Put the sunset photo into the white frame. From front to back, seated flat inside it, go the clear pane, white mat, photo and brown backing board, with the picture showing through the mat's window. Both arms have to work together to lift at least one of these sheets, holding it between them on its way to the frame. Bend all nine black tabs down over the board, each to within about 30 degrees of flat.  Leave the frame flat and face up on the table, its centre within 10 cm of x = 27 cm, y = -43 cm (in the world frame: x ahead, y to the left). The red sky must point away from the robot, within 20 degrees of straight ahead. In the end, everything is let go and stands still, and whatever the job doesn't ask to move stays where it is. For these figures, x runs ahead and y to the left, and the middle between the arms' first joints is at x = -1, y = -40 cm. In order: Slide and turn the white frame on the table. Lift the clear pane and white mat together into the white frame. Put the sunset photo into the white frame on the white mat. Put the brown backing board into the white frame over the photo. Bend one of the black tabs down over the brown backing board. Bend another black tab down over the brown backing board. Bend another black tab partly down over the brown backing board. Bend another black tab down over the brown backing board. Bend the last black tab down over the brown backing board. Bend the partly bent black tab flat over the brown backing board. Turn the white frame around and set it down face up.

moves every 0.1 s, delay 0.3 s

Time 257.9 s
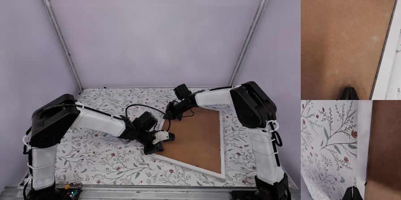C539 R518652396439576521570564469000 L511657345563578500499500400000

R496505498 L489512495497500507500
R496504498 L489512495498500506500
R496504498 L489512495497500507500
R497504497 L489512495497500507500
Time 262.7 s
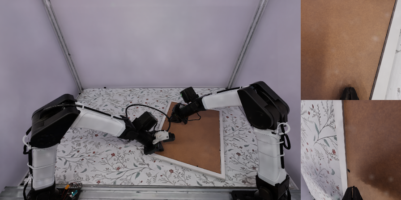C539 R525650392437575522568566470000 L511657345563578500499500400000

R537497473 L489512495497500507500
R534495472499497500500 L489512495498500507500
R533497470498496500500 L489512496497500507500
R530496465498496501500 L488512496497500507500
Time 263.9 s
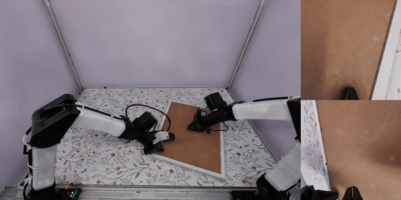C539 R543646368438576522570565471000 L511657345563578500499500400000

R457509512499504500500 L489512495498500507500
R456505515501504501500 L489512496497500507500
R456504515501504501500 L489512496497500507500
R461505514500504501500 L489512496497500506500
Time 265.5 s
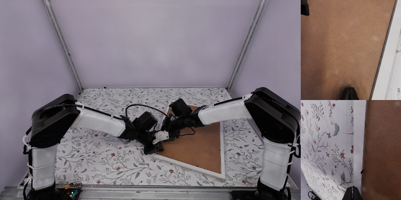C539 R510651369437575521569566470000 L511657345563578500499500400000

R496508505 L489512496497500507500
R496507504 L489512496498500507500
R496507504 L489512495497500507500
R497507504 L489512495497500507500
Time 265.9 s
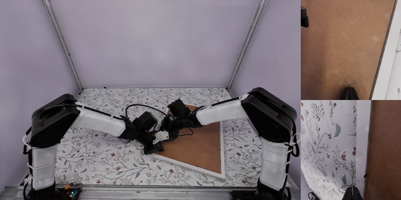C539 R509652369437575522569566470000 L511657345563578500499500400000

R497507503 L489512496497500507500
R497506503 L489512496498500507500
R497502503 L489512495498500507500
R497499502 L489512495497500507500
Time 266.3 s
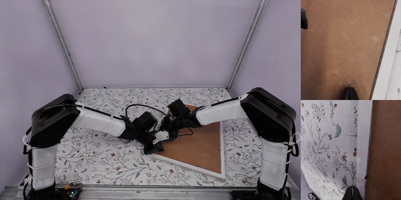C539 R508653370437575522569566470000 L511657345563578500499500400000

R498498502 L489512496497500507500
R500499500 L489512496497500507500
L489512496498500507500
L489512495498500507500
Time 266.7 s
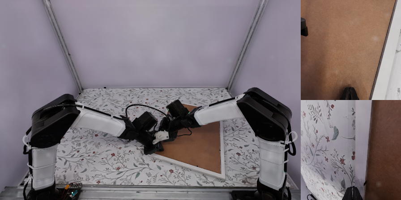C539 R508654370438575522569566470000 L511657345563578500499500400000

R502503505 L489512495497500507500
R504506510 L489512496497500507500
R504509510 L489512496498500507500
R504511507 L489512496498500507500
R505509504 L489512495497500507500
R504508502 L489512496497500506500
R507510500 L489512496497500507500
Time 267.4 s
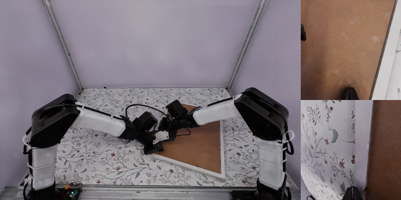C539 R507656372438575522569566469000 L511657345563578500499500400000

R510510498 L489512495497500507500
R513512496 L489512495498500506500
R516514495 L489512495497500507500
R519515493 L489512495497500507500
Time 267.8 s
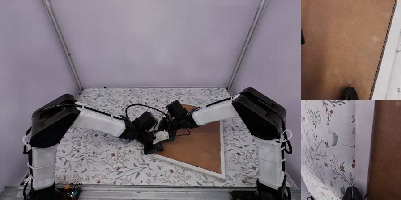C539 R507656373437574523568567470000 L511657345563578500499500400000

R521517491498499497500 L489512495497500507500
R524518490497500496500 L489512495498500506500
R527520488496500494500 L489512496497500507500
R529521487496500493500 L489512496497500507500
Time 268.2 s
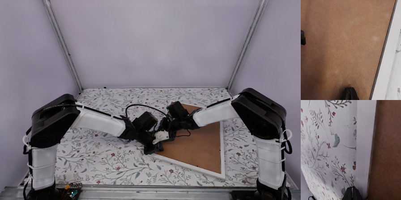C539 R507656373435572524566570472000 L511657345563578500499500400000

R531522486495500492500 L489512496498500506500
R532522485494500491500 L489512495497500507500
R533522485493500491500 L489512495497500507500
R533523485493500490500 L489512495497500507500
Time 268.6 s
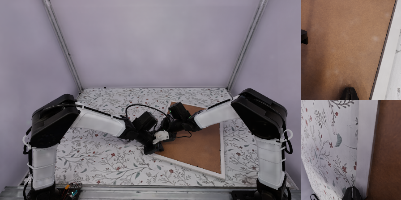C539 R507656373432569525563573474000 L511657345563578500499500400000

R532523484493500490500 L489512495497500507500
R531524483493500490500 L489512495497500507500
R532524483493501490500 L489512495497500507500
R532522483492501491500 L489512496498500507500
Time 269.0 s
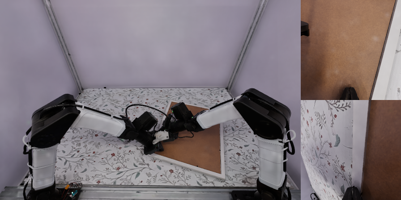C539 R509656373431568526563573475000 L511657345563578500499500400000

R532519483492501491500 L489512496498500507500
R530513484492500491500 L489510496497500507500
R528506485493500491500 L489508496497500506500
R525499486493500491500 L489504496497500507500
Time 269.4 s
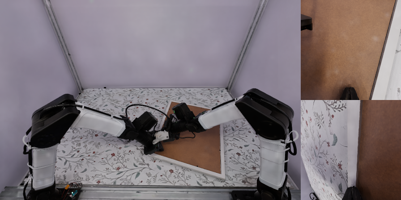C539 R511656372432568526563573474000 L511657345563578500499500400000

R521493488494500492500 L489499495498500507500
R514484492496500494500 L489496495497500507500
R508474497499499497500 L489491495498500506500
R507468499501500496500 L489489496498500506500
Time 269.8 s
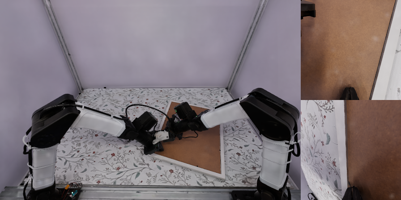C539 R516656370436573523567568470000 L510657345562578499499500400000

R510467499502500495500 L491488496498500505500
R518463495503502490500 L492488496499500504500
R524458494503503486500 L493488497499500503500
R524461492503502485500 L494488497
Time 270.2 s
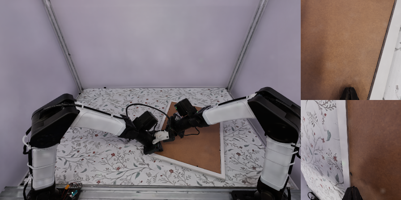C539 R516651370438575522568566469000 L510657345560580499500499400000

R526460490503502482500 L494488498
R531464486503502479500 L495488497
R532472485502503479500 L496488498
R536469485503503477500 L500488500
